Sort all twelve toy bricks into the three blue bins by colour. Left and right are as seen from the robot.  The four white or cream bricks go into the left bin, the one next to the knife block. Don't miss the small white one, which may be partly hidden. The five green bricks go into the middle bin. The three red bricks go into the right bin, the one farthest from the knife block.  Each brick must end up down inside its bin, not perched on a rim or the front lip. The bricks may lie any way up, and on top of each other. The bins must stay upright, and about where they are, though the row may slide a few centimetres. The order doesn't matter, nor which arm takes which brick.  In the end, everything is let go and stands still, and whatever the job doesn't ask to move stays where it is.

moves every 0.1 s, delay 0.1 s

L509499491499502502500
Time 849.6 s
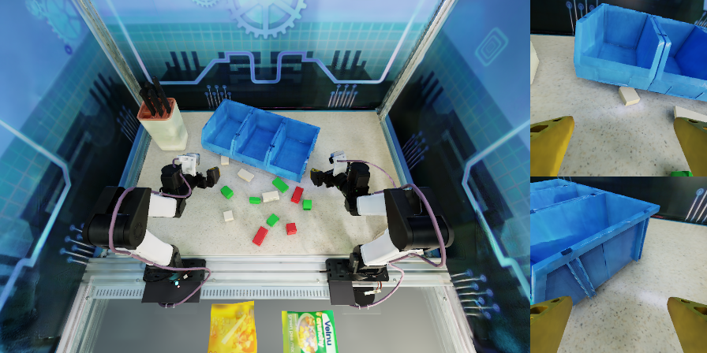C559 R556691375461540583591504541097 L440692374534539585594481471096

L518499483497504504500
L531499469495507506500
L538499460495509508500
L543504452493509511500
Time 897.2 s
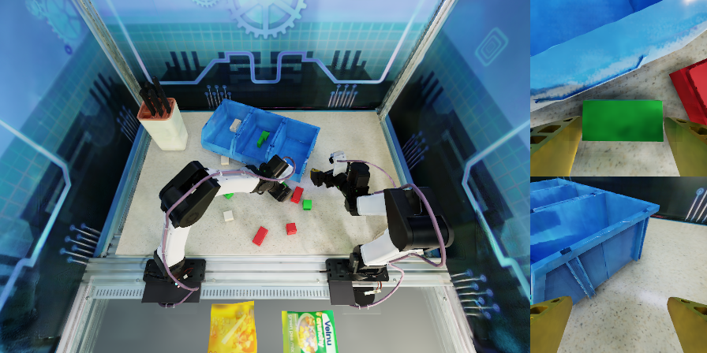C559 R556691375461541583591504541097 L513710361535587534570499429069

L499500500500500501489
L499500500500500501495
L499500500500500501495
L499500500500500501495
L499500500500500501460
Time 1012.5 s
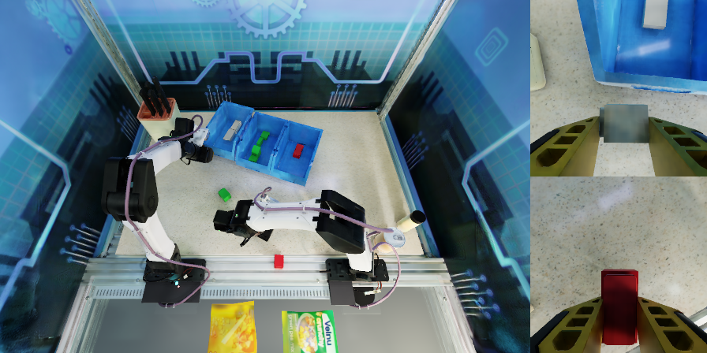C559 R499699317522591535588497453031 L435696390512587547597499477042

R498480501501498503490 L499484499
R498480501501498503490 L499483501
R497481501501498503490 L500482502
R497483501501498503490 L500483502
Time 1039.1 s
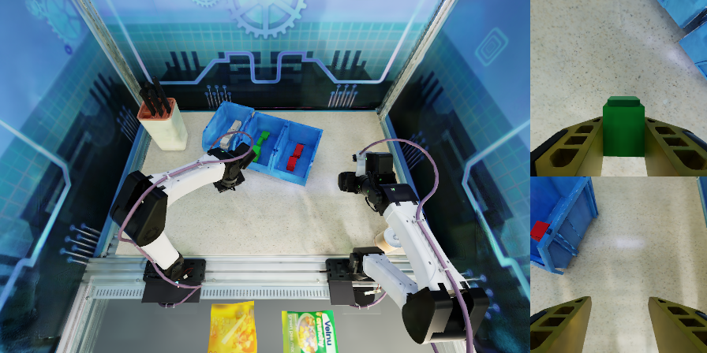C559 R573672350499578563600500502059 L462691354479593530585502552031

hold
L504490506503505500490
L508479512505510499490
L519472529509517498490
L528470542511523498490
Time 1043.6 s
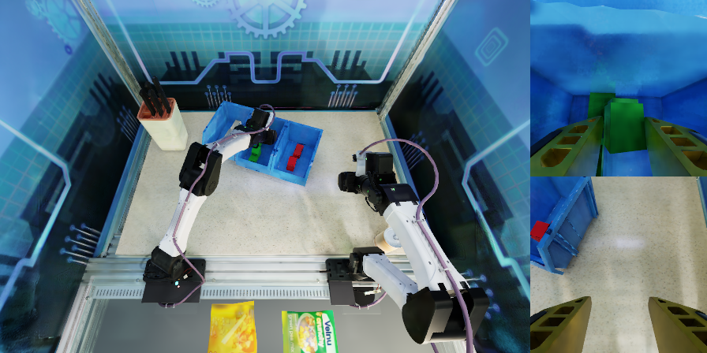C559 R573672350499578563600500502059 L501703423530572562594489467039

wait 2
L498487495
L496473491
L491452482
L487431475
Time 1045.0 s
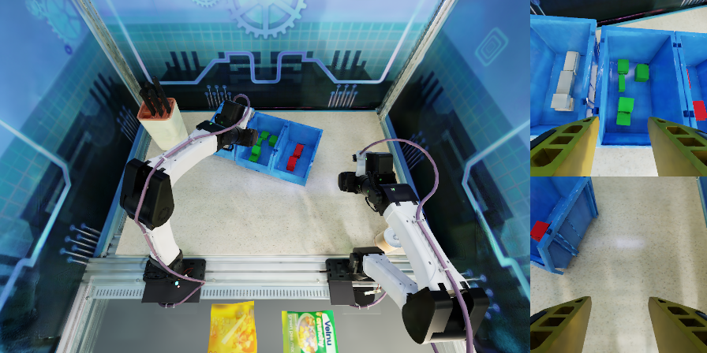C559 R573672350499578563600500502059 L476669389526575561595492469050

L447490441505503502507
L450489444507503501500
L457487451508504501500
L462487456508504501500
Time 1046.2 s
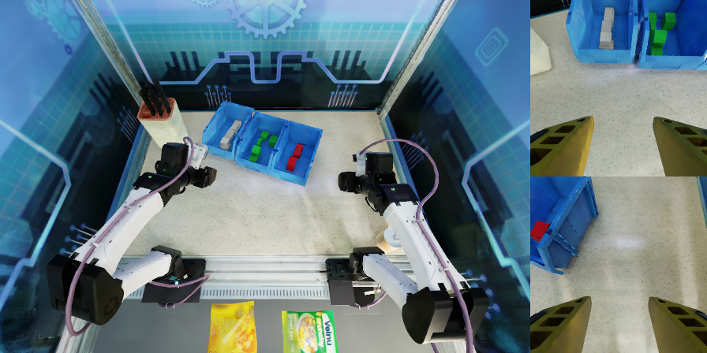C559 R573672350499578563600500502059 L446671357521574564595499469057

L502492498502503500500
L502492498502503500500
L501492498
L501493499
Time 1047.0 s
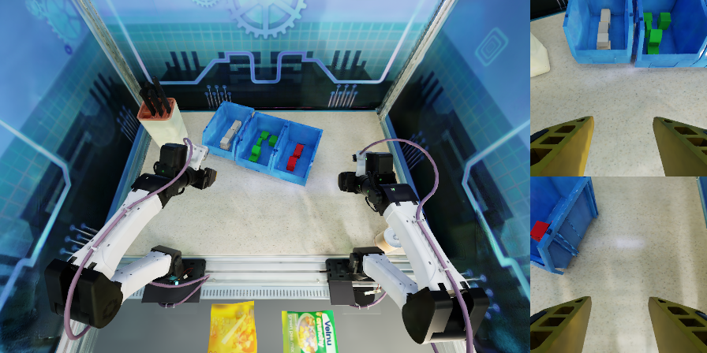C559 R573672350499578563600500502059 L446670355523574563594500466057

L500496502
L500496503
L500496503
L500496502
L501498501
hold
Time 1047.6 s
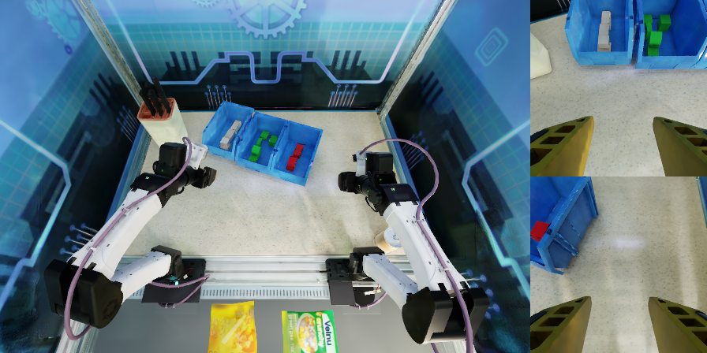C559 R573672350499578563600500502059 L446669356523573564594500466057

hold
hold
hold
hold
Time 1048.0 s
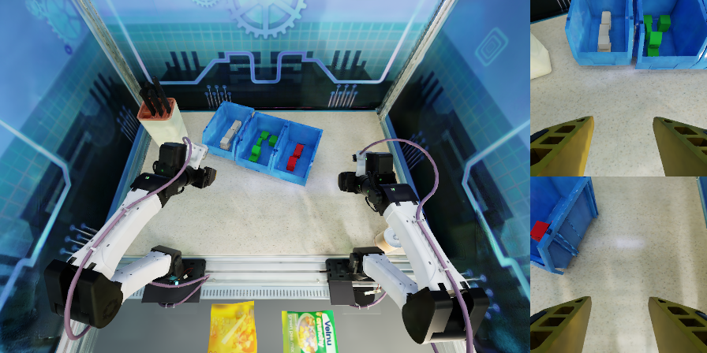C559 R573672350499578563600500502059 L446669356523573564594500466057

hold
hold
hold
hold
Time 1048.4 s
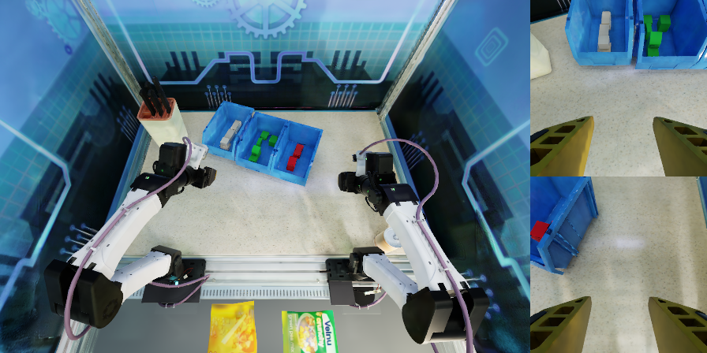C559 R573672350499578563600500502059 L446669356523573564594500466057

hold
hold
hold
hold
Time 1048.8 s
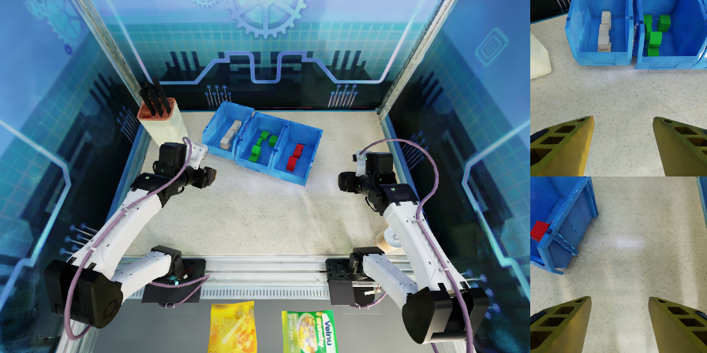C559 R573672350499578563600500502059 L446669356523573564594500466057

done
